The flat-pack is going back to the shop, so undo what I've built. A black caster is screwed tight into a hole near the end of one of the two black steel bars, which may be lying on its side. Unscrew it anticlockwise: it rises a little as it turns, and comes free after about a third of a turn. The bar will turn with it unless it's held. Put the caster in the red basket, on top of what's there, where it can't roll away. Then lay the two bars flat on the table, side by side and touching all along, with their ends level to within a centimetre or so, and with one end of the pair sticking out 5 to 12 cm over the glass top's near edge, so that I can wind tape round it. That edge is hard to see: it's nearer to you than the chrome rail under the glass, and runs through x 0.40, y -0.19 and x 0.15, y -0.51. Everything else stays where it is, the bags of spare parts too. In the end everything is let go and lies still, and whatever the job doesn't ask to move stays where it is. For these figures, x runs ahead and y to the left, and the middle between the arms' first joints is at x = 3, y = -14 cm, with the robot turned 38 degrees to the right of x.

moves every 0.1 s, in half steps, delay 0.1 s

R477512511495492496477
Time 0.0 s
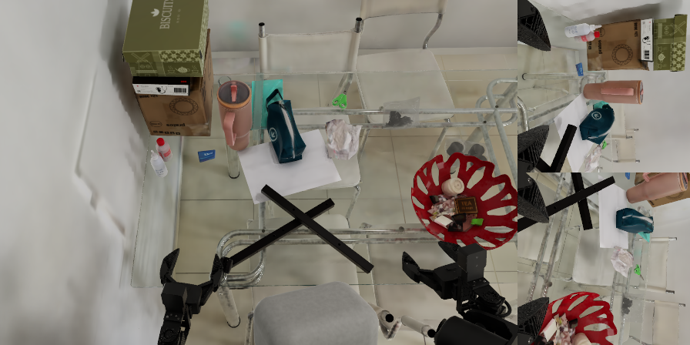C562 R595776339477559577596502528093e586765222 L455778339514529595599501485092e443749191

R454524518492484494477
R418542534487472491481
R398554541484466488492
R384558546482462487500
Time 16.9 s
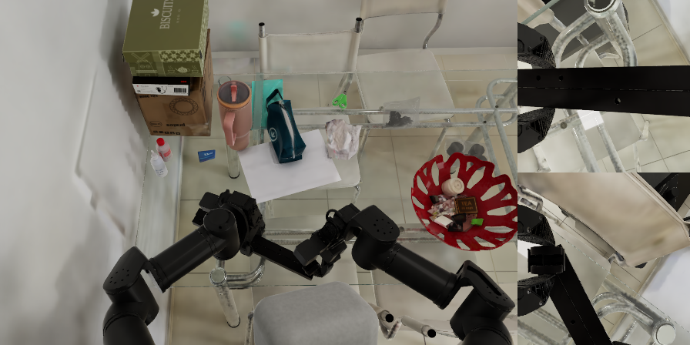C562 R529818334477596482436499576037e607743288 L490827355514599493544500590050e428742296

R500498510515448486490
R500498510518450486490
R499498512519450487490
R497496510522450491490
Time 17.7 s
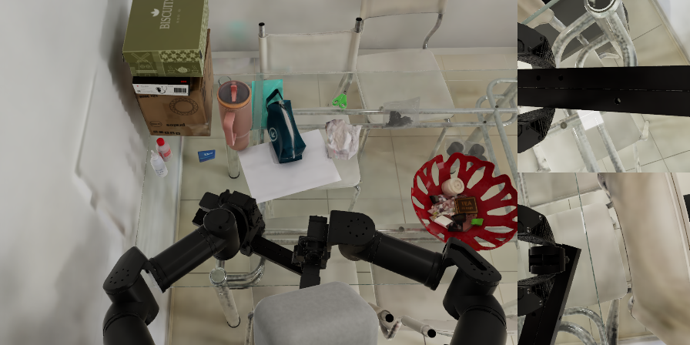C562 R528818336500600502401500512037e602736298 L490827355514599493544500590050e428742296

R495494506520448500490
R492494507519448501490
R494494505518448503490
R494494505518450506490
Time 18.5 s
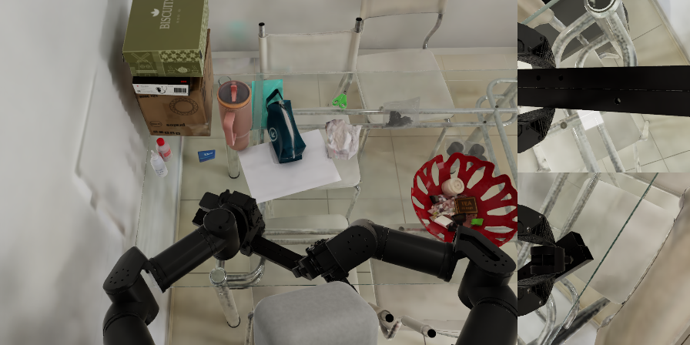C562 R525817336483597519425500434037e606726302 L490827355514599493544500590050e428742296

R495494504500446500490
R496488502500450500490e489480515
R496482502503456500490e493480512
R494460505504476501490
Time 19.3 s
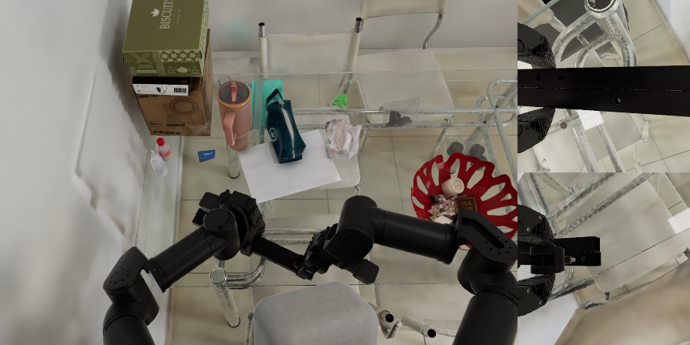C562 R523808334477597510456499410037e604718307 L490827355514599493544500590050e428742296

R501490508
R502496507
R502496507
R502496507
R502496507
R501498506
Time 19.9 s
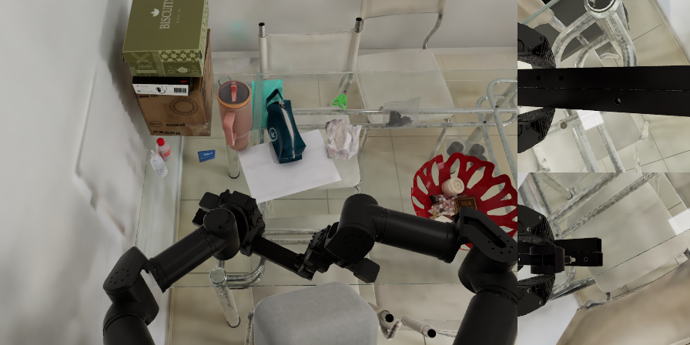C562 R523807335477597511456499410037e605717307 L490827355514599493544500590050e428742296

hold
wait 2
R523490509498496496490 L499492502
R545482516496492492490 L496484502500504500490
R577470534496488485490 L492482501500512500490
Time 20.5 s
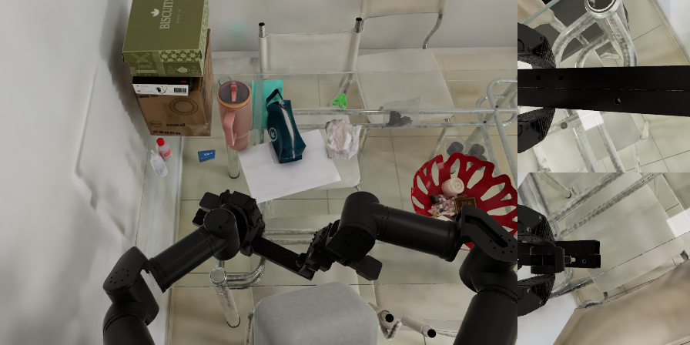C562 R528805336479597509459499409037e606713308 L490826354514599492545501589050e428741296

R596464541494486481490 L487482508503518500490
R607458546495484479490e518408506 L480486510503524500490e484470515
R610456543494484478490e518398503 L475490511502528501490e487468518
R617456546496482475490 L469490515500530503490
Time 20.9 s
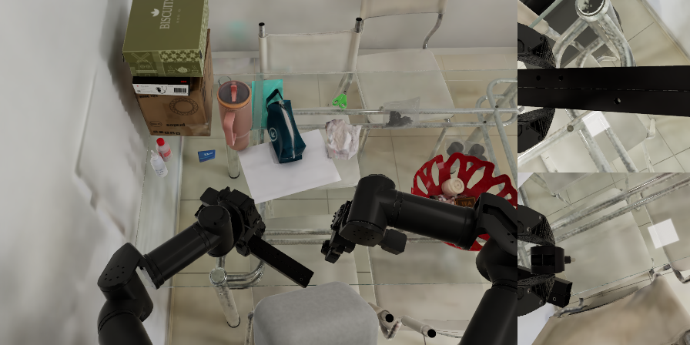C562 R545798343490599502468498405037e608702309 L489825354514599490558500581050e426739297

R617456546498482476490 L471492513502530501490
R616458541495482476490 L472494512502530501490
R618458539496484475490 L471494513502528501490
R619458540499484474490 L471492513502528501490
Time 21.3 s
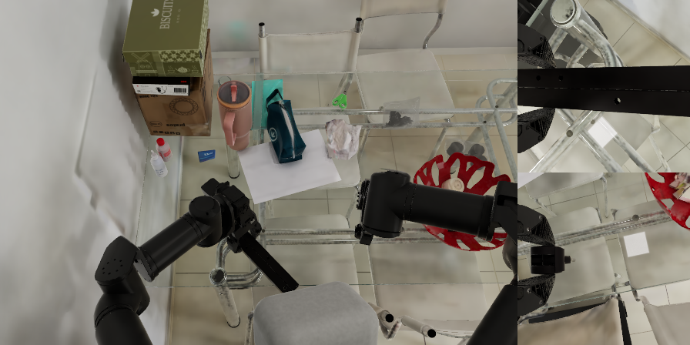C562 R567789351506600498482499402037e611686307 L483825355510599487575500566050e425735300

R618458542498484476490 L473492513502530501490
R621464542498484476490 L475494511501530498490
R622470543499484474490 L475494511501530498490
R624480541499484474490 L473494510502528501490
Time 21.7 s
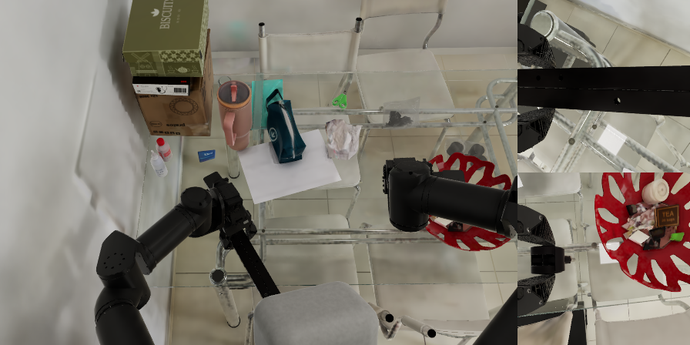C562 R593781361524597499496500400037e612675304 L478825355508599485589500545050e426732303

R624486541501484476490 L475494507502528501490
R625496539501484476490 L479494502502530501490
R625504539501484476490 L478494499502530501490
R623518535501486476490 L484492495502526501490
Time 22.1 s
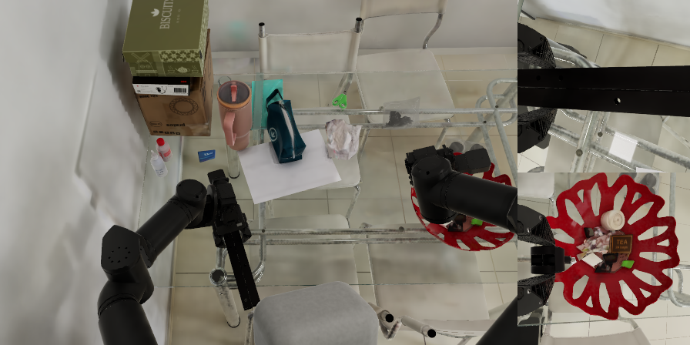C562 R617779371540592505510501400037e613673303 L473825354504599484597500524050e429729305

R620528536502486477490e488512513 L486494495500524500490
R608540529501486478490e480516520 L491494496501520498490
R601540527501486478490 L491494498503516500490e498484506
R574536517500490483490 L494492498503512500490
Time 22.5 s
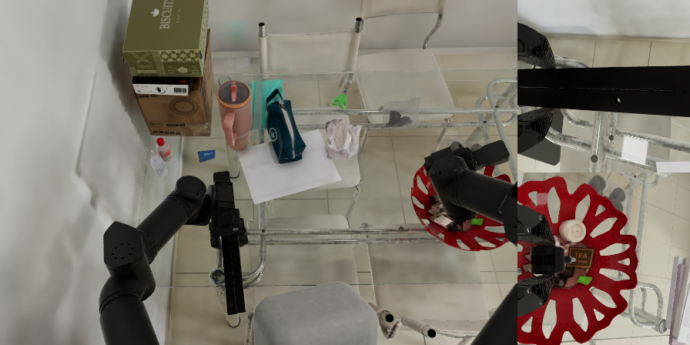C562 R636784378551585511520501402037e611675304 L471825352502599484599500511050e429728306

R551530508500494490490 L493492500502508501490
R522516504499496494490 L496494502
R511506498e487498508 L499494504
R502504497e488494506 L500494507
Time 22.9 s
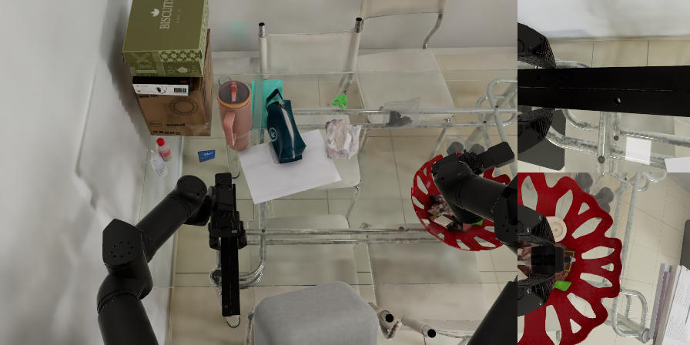C562 R644789380556582514523500403037e611679306 L471825351501599484600500506050e429727307

L500494507
L499496504
hold
hold
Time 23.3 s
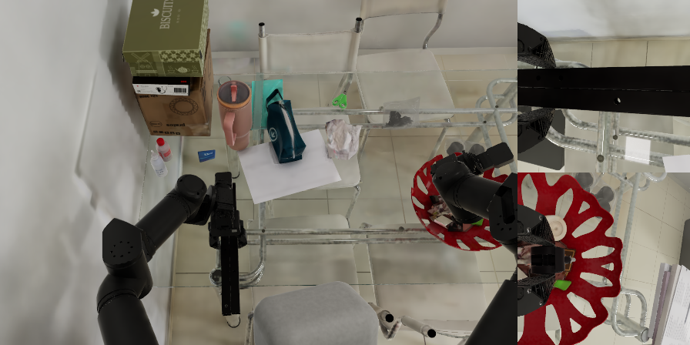C562 R645789380556582514524500403037e609679307 L471824352501599484600500506050e429726307

hold
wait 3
R498520499 L500502500
R496542495 L502506501
R493568490 L502508501
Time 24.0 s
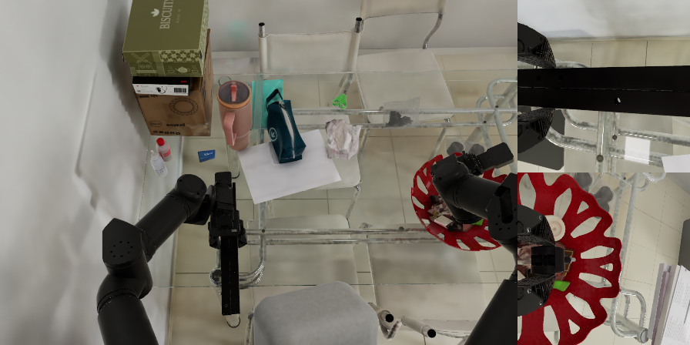C562 R645792380556581514524500403037e609682308 L470824352501599485600500506050e429726307

R493580490 L503508500
R494576491 L502510497
R494568491 L501510496
R496554495e482536511 L501510496
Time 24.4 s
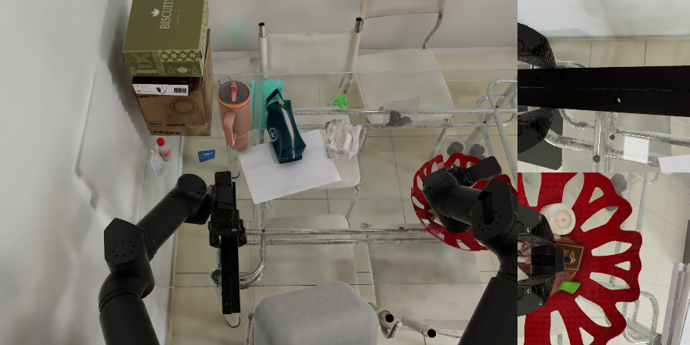C562 R644806379556581514524500403037e606691310 L471825353501599485600500506050e430727307

R496546495e482530511 L501508496
R501532498 L502508497
R501526496 L502508497
R500514497499500502518 L501506496
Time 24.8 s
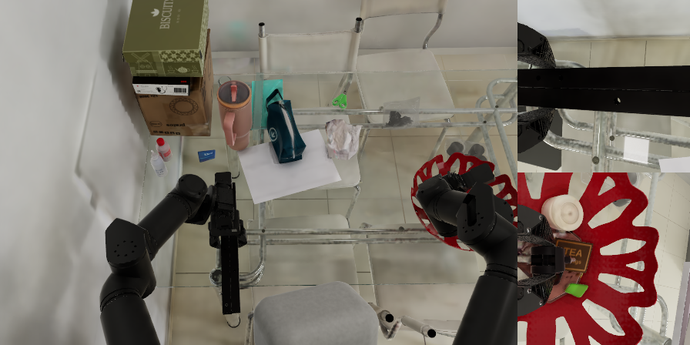C562 R644812379556581514524500403037e604696312 L471826353501599485600500506050e430727307

R496508499499500502518 L501504496
R498502499500500500516 L501504496
R497504498500500500507 L501504496
R497504498 L501504496
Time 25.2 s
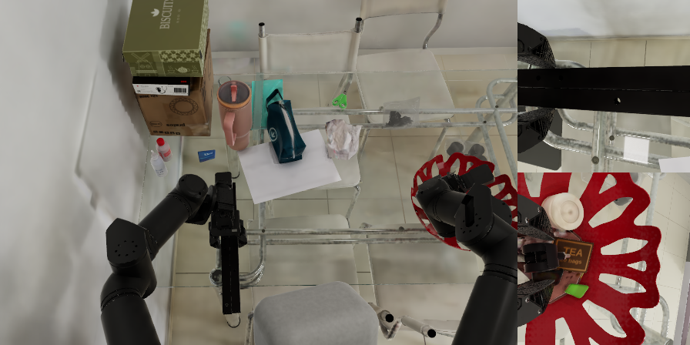C562 R644813379556581514524500403053e604697312 L471826353501599485600500506050e431727307

R498502499 L501502496
hold
hold
hold
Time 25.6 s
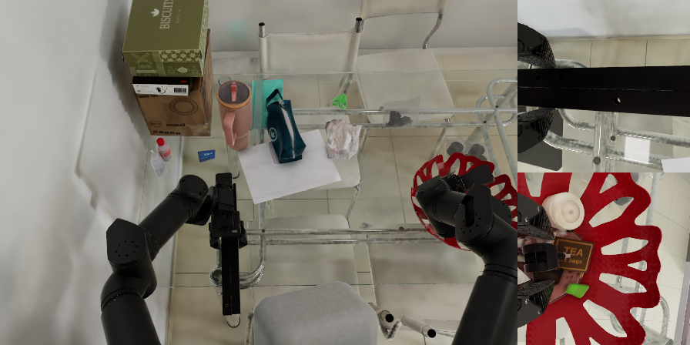C562 R644813379556582514524500403053e604697312 L471827352501599485600500506050e431727307

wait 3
R498480499 L500500500500500500518
R497458498 L500500500500500500518
R502418504502500501538 L500480500500500500540
R505394504503500500538 L499460502500500500532
